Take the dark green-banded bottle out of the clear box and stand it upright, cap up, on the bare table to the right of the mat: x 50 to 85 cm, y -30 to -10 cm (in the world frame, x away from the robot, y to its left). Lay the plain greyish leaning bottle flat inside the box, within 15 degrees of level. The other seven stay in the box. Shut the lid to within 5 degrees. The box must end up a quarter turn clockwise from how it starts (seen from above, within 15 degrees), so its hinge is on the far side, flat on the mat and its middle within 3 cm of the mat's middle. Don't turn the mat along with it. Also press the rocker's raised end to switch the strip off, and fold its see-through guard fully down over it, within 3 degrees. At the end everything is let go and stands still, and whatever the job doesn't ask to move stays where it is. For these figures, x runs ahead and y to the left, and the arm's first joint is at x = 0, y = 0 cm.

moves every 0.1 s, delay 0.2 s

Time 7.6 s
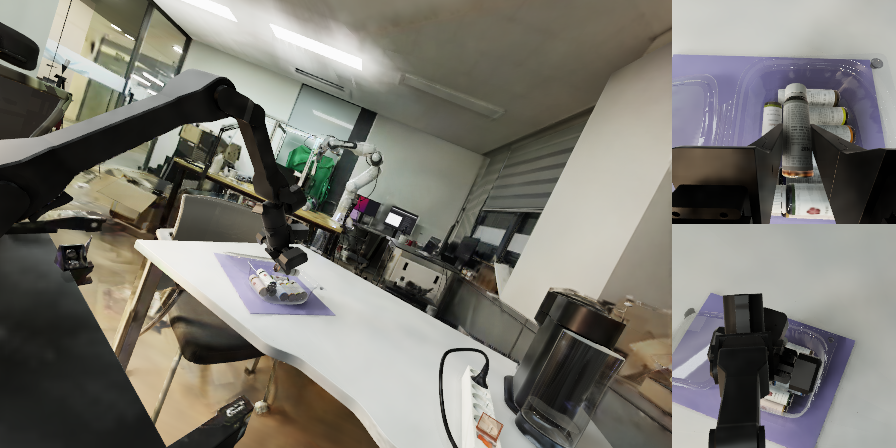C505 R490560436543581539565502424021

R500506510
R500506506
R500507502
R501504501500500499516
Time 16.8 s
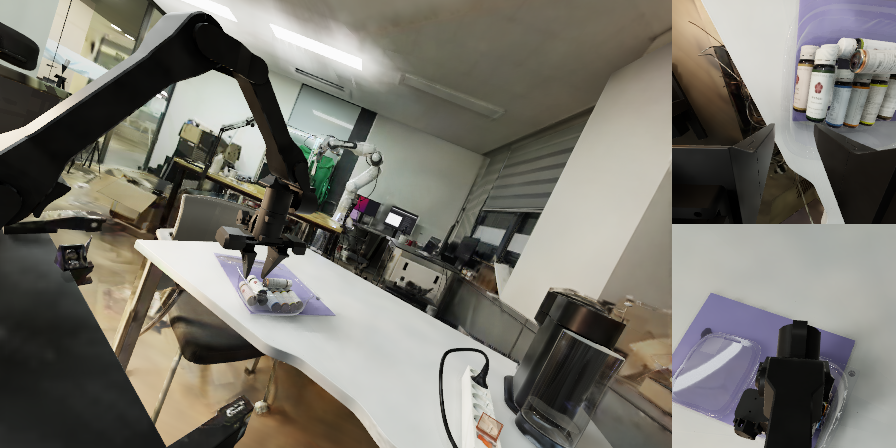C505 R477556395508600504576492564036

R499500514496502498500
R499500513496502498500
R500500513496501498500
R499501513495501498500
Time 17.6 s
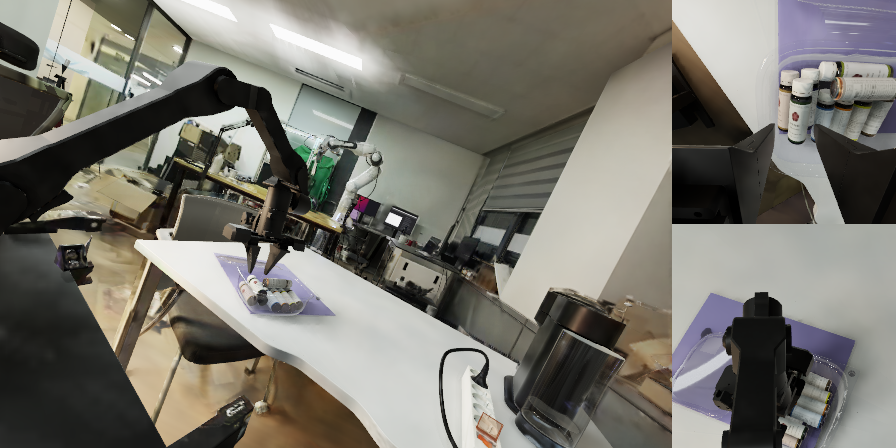C505 R477557405512599491578496562036

R500510503499501500500
R501512501
R501514501
R501514500
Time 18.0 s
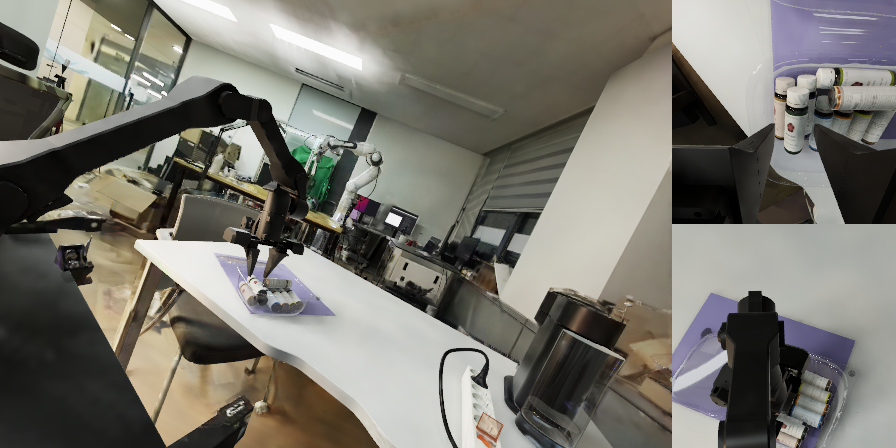C505 R477561407513598488579497562036

R500512500
R501509500
R501505500500500500495
R500503499499500500495
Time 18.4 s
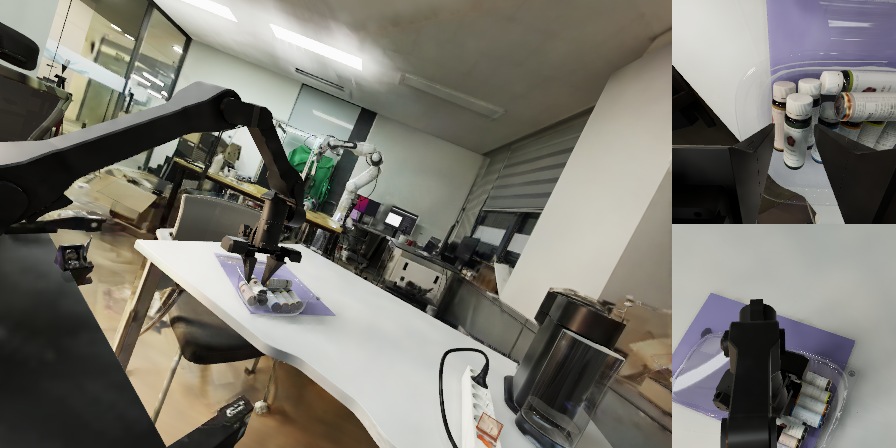C505 R477565407513598488579497561036

R500501500500500500490
R500500500500500500490
R500501500500500500495
R500500500500500500490
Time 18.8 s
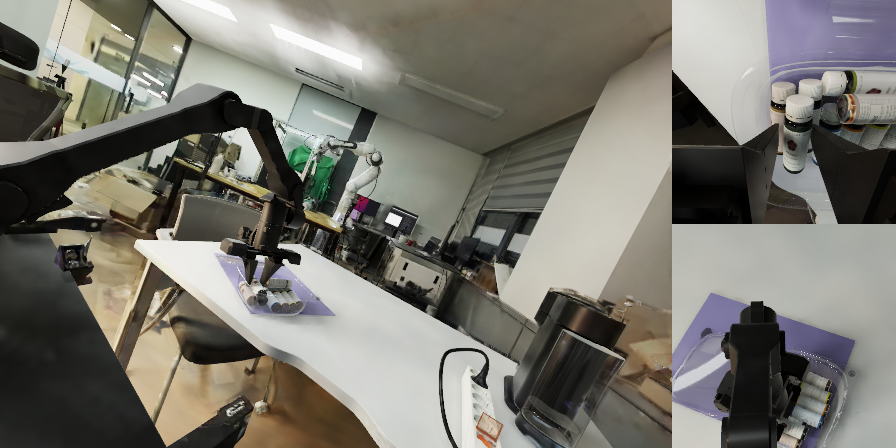C505 R477567407513598487579497561025

R500497500500500500495
R500494500500500500495
R500490499500500500490
R500487500501500500495
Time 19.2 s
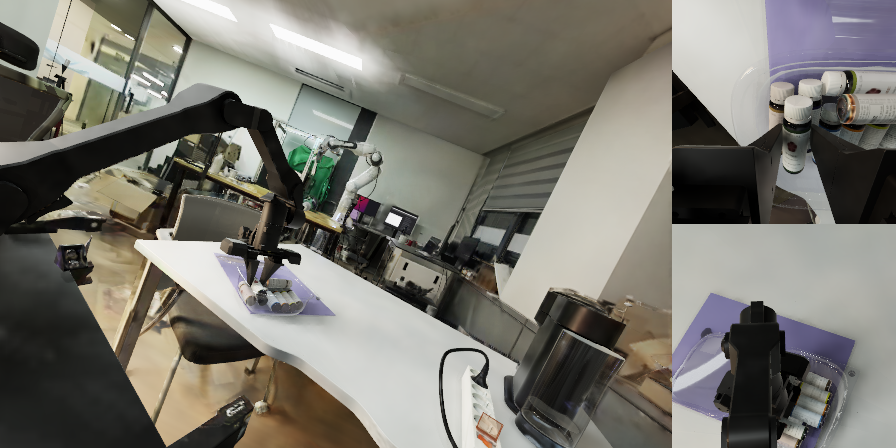C505 R477566407513598487579497561021

R500487500500500500495
R499486500500500500495
R500486499500500500505
R500487499
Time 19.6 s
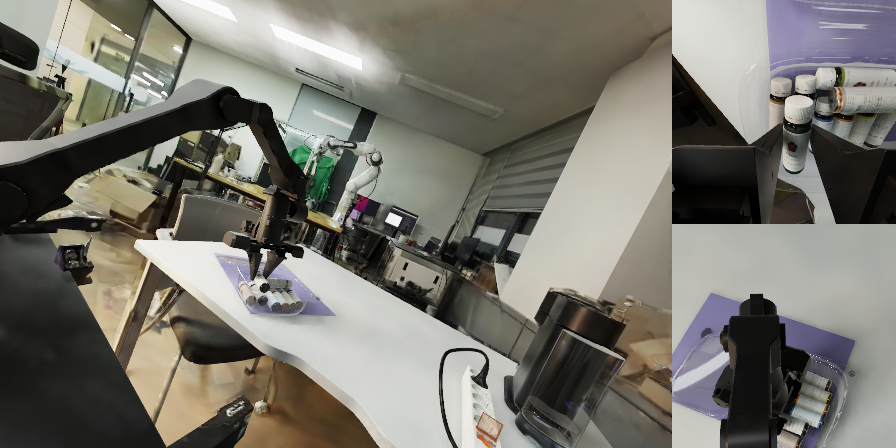C505 R477561407513598488579497561021

R500486501
R499486500
R500492500
R501498500
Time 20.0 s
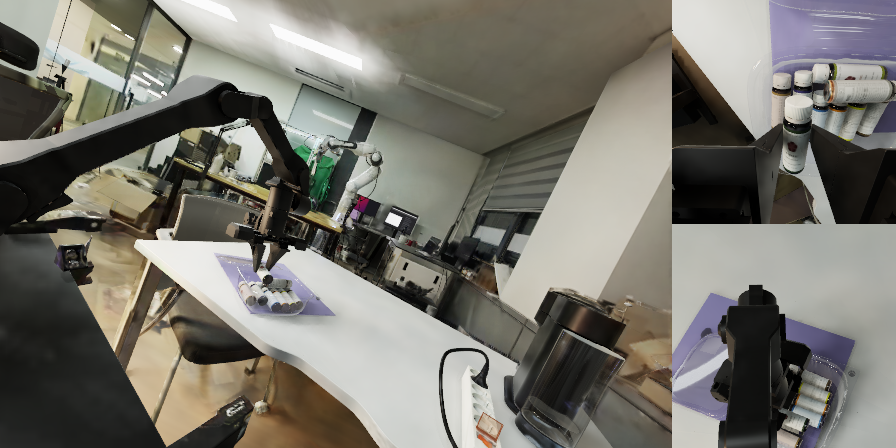C505 R477556407513598487579497561021

hold
hold
hold
hold
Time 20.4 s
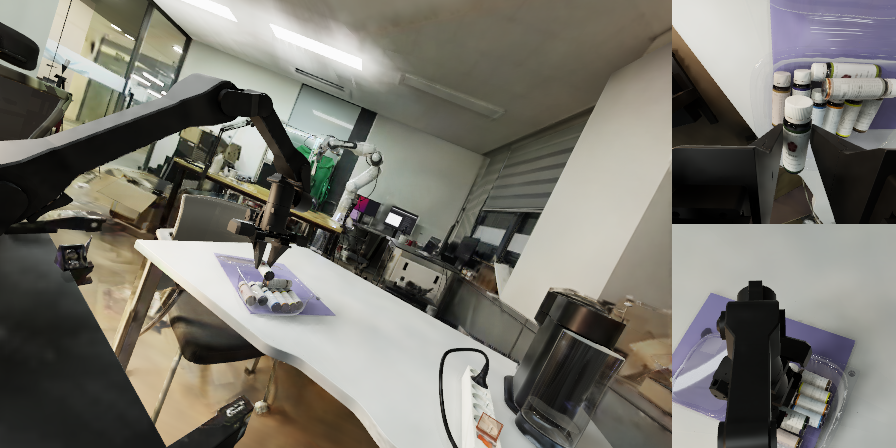C505 R477555407513598487579497561021

R506499500502501500500
R511497501504502500500
R514497501505503500500
R513497502505503500500
R513497501505503500500
R514496502505503499500
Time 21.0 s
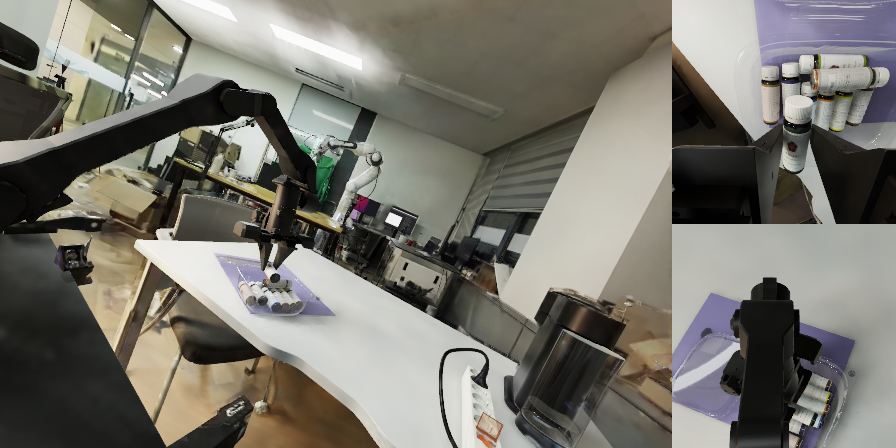C505 R482554407513599492581494558021

R514496502505503499500
R515497502505503500500
R515497501505503500500
R513496501504502500500
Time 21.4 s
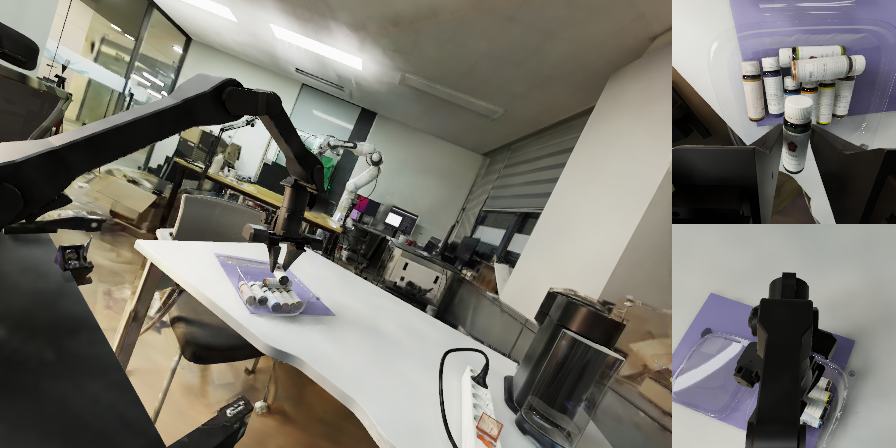C505 R487553408513599498584490554021

R512497501505503500500
R513497502506503500500
R515497502506504500500
R513498502505503500500
